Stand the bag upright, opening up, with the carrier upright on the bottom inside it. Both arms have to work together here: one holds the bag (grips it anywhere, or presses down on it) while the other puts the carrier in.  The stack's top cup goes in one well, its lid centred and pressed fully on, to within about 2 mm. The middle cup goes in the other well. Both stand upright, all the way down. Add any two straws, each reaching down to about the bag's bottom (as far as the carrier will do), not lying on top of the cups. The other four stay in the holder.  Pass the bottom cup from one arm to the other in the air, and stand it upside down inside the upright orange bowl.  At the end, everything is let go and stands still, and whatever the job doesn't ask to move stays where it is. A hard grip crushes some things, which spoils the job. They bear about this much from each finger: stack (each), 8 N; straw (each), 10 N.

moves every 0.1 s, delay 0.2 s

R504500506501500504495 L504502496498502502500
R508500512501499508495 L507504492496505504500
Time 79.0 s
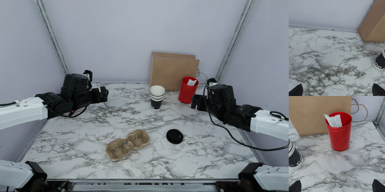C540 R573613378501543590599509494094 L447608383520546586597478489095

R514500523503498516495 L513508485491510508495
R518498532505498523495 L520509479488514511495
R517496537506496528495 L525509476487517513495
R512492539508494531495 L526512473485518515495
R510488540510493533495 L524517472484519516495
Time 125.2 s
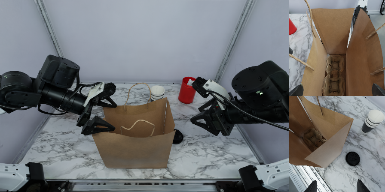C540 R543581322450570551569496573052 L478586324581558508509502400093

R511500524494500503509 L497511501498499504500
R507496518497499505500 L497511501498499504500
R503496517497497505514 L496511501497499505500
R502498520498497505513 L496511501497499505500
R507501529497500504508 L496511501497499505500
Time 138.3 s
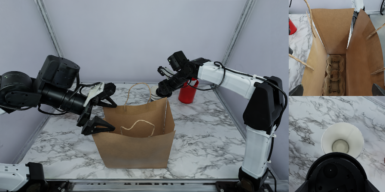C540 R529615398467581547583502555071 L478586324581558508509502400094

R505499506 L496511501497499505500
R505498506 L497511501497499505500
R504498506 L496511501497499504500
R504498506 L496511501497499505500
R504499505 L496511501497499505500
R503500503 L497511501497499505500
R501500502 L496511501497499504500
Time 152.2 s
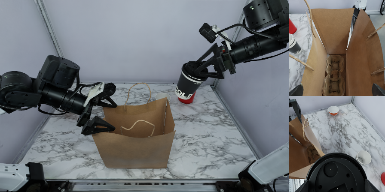C540 R544554345425559530536499593071 L478586324581558508509502400094

R477496458496477503500 L496510501497499504500
R471498457495477503500 L496510501497499505500
R462503464493479502500 L497511501497499505500
R456506472492482501500 L497510501497499504500
R455507482492485501500 L496510501497499504500
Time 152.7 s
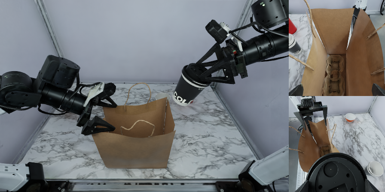C540 R538550331418555514515498599071 L478586324581558508509502400094

R451510491491489500500 L496511501497499504500
R448512495491491499500 L496511501497499505500
R449511495492492499500 L497511501497499505500
R450517496495492496500 L497511501497499504500
R453524498497492494500 L496510501497499504500
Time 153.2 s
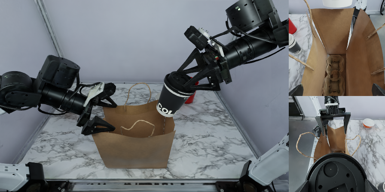C540 R522552325417555496497502600071 L478586324581558508509502400094

R463534498501491489500 L496511501497499505500
R472542498504491486500 L496511501497499505500
R481548499508491483500 L497511501497499505500
R487552497509490481500 L496510501497499504500
R488560498509490480500 L496511501497499505500
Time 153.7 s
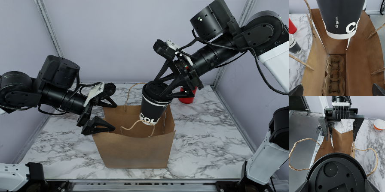C540 R510560324422562490487499599071 L478586324581558508509502400094

R486568499508491478500 L496511501497499505500
R488557501505494482500 L496511501497499505500
R484551503506495485500 L496511501497499504500
R481549506506495487500 L496510501497499504500
R483544505504496489500 L496511501497499505500
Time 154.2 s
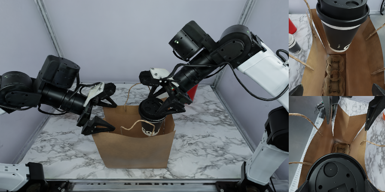C540 R508575323435575491477491597071 L478586324581558508509502400094

R480550505503497489500 L497510501497499505500
R478552505503499490500 L497511501497499505500
R480544503503500492500 L496511501497499505500
R478545501502502494500 L496511501497499504500
R476547501502505497500 L496511501497499504500
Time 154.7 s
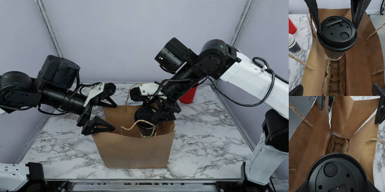C540 R504588324442581495474488596071 L478586324581558508509502400094

R480542500501505497500 L496511501497499505500
R479539499500509500500 L497511501497499505500
R476531499500512505500 L497511501497499505500
R480527499499511504500 L496511501497499505500
R476528500498512506500 L496510501497499504500
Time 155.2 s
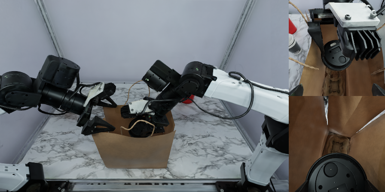C540 R498603325444583500478485596071 L479586324581558508509502400094

R473523502498512508500 L496510501497499504500
R475524501498511507500 L496510501497499504500
R475521500498509507500 L496510501497499504500
R476516501499508507500 L497510500497499504500
R478516501499507505500 L497510500497499504500
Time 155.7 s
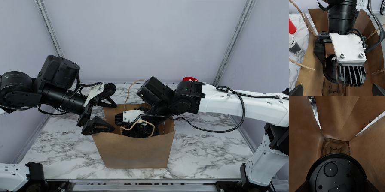C540 R491611325439579505489485598071 L479586323581558508509502400094

R481518500498506503500 L497510500498499504500
R483519500498505502500 L497510501498499504500
R485524500498504500500 L496510501498499504500
R486527500498504499500 L496510501498499504500
R487528499498503498500 L496510501498499504500
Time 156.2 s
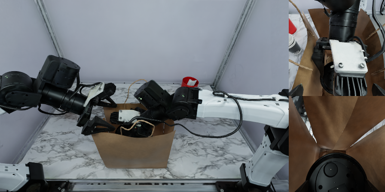C540 R485610325432573509495483598071 L479586323581558508509502400094

R487528499498503498500 L497510501497499504500
R490526499497503498500 L496510501497499504500
R492524498497503497500 L496510501498499504500
R495523498497503496500 L497510500497499504500
R496523497497502496500 L497510500497499504500
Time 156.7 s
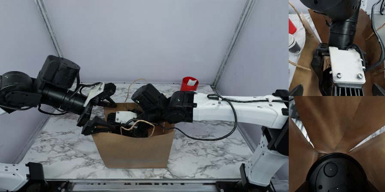C540 R482612326430570510496482598071 L479586324581558508509502400094

R496523497497502496500 L497510500497499504500
R496523497497502496500 L496510501498499504500
R497522498498502495500 L496510501498499504500
R499515499498501496500 L496510501498499504500
R501506500 L497510500498499504500
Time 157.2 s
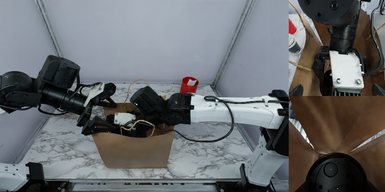C540 R481616325431572510497484599071 L479586324581558508509502400094

R502500501 L497510500497499504500
R502498501 L497510500497499504500
R502498501 L496510501498499504500
R502498500 L497510500498499504500
R502498500 L497510500498499504500
R502498500 L497510500498499504500
R502498499 L496510501498499504500
R501498499 L496510501498499504500
R501498499 L496510501498499504500
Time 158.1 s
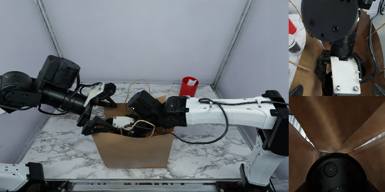C540 R481619325433574510497485599071 L479586324581558508509502400094

R500497500 L497510500497499504500
R500497500 L497510500497499504500
R500497500 L497510500497499504500
R499496500 L497510500498499504500
R499496500 L497510500498499504500
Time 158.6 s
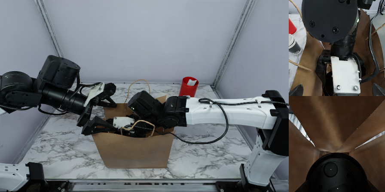C540 R481619325434574509497485599071 L479586324581558508509502400094

R499497500 L497510500498499504500
R499497500 L496510501498499504500
R499497500 L496510501498499504500
R500498500 L496510501498499504500
R500500501 L497510500497499504500
R500503501 L497510500497499504500
R500506500501499501500 L497510500497499504500
R499511500 L497510500498499504500
R499515500500499500500 L497510500498499504500
R497517501500499499500 L497510500498499504500
R496517501 L496510501498499504500
R496517501 L496510501498499504500
R495520501500500498500 L496510501498499504500
R495522501500500497500 L497510500497499504500
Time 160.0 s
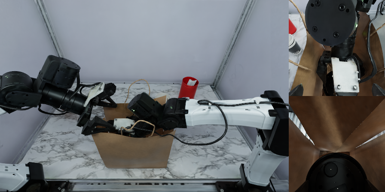C540 R481621325433574509497485599071 L479586324581558508509502400094

R495525501500500496500 L497510500497499504500
R494526502500500496500 L497510500497499504500
R494526502499500496500 L497510500498499504500
R494524502500500496500 L497510500498499504500
R495521502500500497500 L496510500498499504500
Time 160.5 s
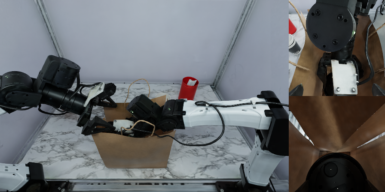C540 R481624325435575509497485599071 L479586324581558508508502400094

R495517502 L496510501497499504500
R495515502 L496510501497499504500
R495515502 L497510500497499504500
R495515502 L497510500497499504500
R495515502 L497510500497499504500
R496514502 L497509500497499504500
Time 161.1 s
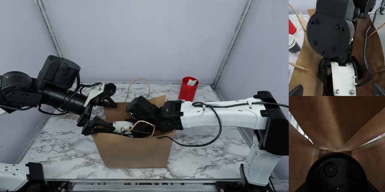C540 R481625325435576509497486599071 L479586324581558508508503400094

R497510501 L497509500497498504500
R499504501 L497509500496498504500
R499504501 L497508500496498504500
R499503501 L496508501496498504500
R499504501500501499514 L496508500496498504500
R499503501500501499507 L496508500496498504500
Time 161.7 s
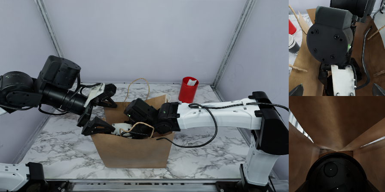C540 R480628325436577508496486599071 L479586323581558508507503400094

R499503501 L497508500496498504500
R499503501 L497508500496498504500
R499503501 L497508500496498504500
R499503501 L497508500496498504500
R499503501 L497508500496498504500
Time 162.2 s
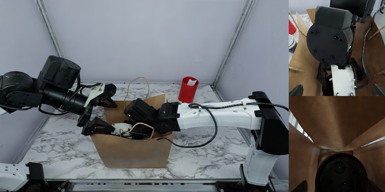C540 R480628325436577508496486599078 L479586323581558508507503400094

R499503501 L496508500496498504500
R499503501 L496508501496498504500
R500500501 L496508501496498504500
R500496501 L497508500496498504500
R502489501 L497508500496498503500
R503481501 L497508500496498503500
R508469500500500499460 L497508500496498503500
R512457498500500500460 L497508500496498503500
R524443496496499498473 L497508500496498503500
R536432493493498496500 L497507500496498503500
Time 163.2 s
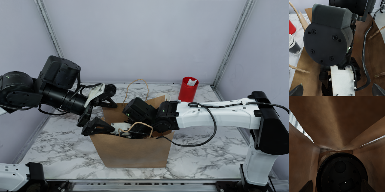C540 R480626325438578509496486599039 L478586323581558508507503400094

R547421490491495496500 L497507500497498503500
R544436491492496497500 L497507500497498503500
R550437487491493497500 L497507500497498503500
R553439483491491498500 L497507501497498503500
R556432483491491501500 L497507501497498503500
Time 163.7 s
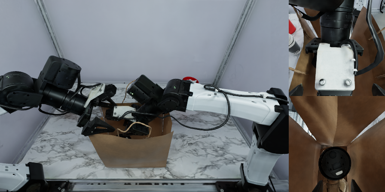C540 R487607327440580506496490599037 L478586323581559508507503400094

R547443484493492502500 L497507501497498503500
R551439482494495506500 L497507500497498503500
R552437481494496508500 L497507500497498503500
R560434483493500511500 L497507500497498503500
R550444485495500510500 L497507501497498503500
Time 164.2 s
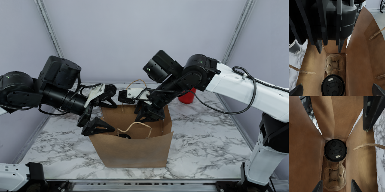C540 R498591327438579501494494600037 L478586323581559508507503400094

R554446482495502512500 L497507501497498503500
R556452483494504511500 L497507501497498503500
R562455488492508512500 L497507501497498503500
R561466499491513508508 L497507501497498503500
R554479503490516505508 L497507500497498503500
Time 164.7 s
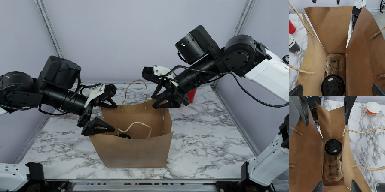C540 R513572330427568507503493600037 L478586323581559508507503400094

R541496510489517499516 L497507500497498503500
R533508517488519496511 L497507500497498503500
R531514523489522493517 L497507501497498503500
R530516528490524492511 L497507501497498503500
R530517530490524491518 L497507501497498503500
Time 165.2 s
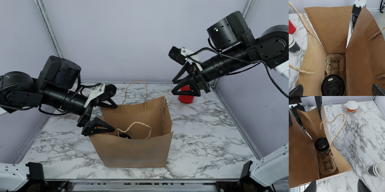C540 R526567340429566522527498596058 L478586323581559508507503400094

R530516532491525492511 L497507500497498503500
R529515531492524493525 L497507500497498503500
R527514528493523493518 L497507500497498503500
R522507515494516496512 L497507501497498503500
R519510514494514496500 L497507501497498503500
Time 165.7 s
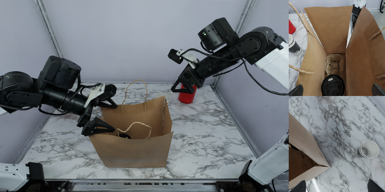C540 R533577356446576535554500584093 L478586323581559508507503400094

R518514515494514496500 L497507501497498503500
R517512512494512497500 L497507501497498503500
R515519515493512496500 L497507501497498503500
R512523516493512496500 L497507500497498503500
R511525516493511496500 L497507500497498503500
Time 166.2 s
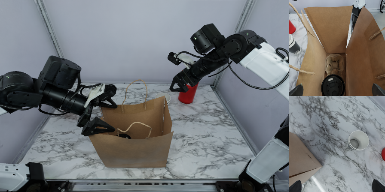C540 R536584366457581539567500574093 L478586323581559508507503400094

R510531517492510495500 L497507500497498503500
R509533517492509496500 L497507501497498503500
R508535517492509496500 L497507501497498503500
R507523509494507497500 L497507501497498503500
R506522508494506498500 L497507500497498503500
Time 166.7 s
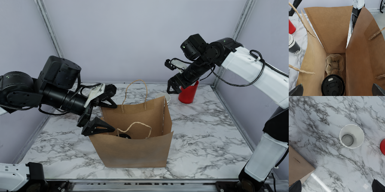C540 R536597376467587537575500566093 L478586323581559508507503400094

R506524509494506498500 L497507501497498503500
R506531513493507497500 L497507501497498503500
R507526509493506497500 L497507501497498503500
R506527509492506496500 L497507500497498503500
R506523507493506497500 L497507500497498503500
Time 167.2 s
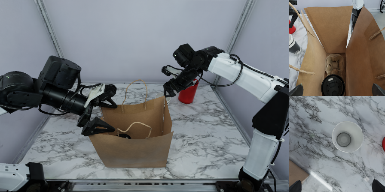C540 R536610383474590534579500561093 L478586323581559508507503400094

R506520508494506497500 L497507500497498503500
R506516508495506498500 L497507501497498503500
R507508506496505499500 L497507501497498503500
R506501504497505500500 L497507501497498503500
R506496503498504501500 L497507500497498503500
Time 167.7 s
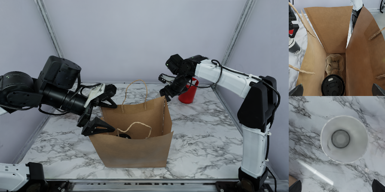C540 R535623388481594528582499558093 L478586323581559508507503400094

R505494502498504501500 L497507500497498503500
R505494500498503501500 L497507501497498503500
R505494500498503501500 L497507501497498503500
R506494499497503501500 L497507501497498503500
R506494500497503500500 L497507500497498503500
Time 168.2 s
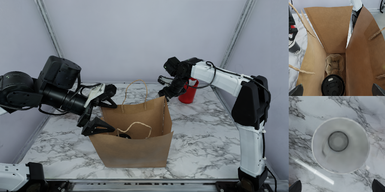C540 R535626390483595528583499556093 L478586323581559508507503400094

R506492499498503501500 L497507500497498503500
R507490496498503501500 L497507500497498503500
R507488493498502501500 L497507501497498503500
R507488493498502501500 L497507501497498503500
R507488492498502501500 L497507501497498503500
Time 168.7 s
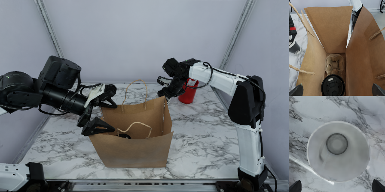C540 R535628392484595527584499555093 L478586323581559508507503400094

R507488493498502501500 L497507500497498503500
R507488492498502501500 L497507501497498503500
R506488493 L497507501497498503500
R503488494 L497507501497498503500
R500487495 L497507500497498503500
R499488497 L497507500497498503500
R498492499 L497507500497498503500
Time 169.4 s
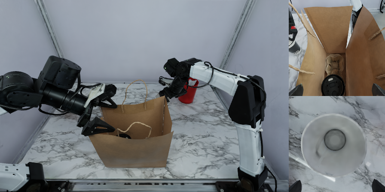C540 R537627391485596525585499553093 L478586323581559508507503400094

R498498500 L497507501497498503500
R498503500 L497507501497498503500
R498505500 L497507501497498503500
R498505500 L497507501497498503500
R499505500 L497507500497498503500
